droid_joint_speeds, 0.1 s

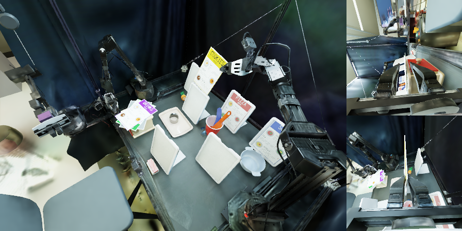R joints -41 8 -16 51 53 -39, 244 40 376, -5 90 -44, 95 -9 -29, 1. L joints -107 22 56 85 90 -79, -258 319 118, -22 -98 1, 0 -1 -100, 29. Camera -306 -332 772, 37 53 -77, 82 -58 0

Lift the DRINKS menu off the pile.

[0.00, -0.01, 0.01, 0.00, 0.00, -0.01, 1.00, 0.04, 0.01, 0.01, 0.03, -0.01, -0.01, 0.55]
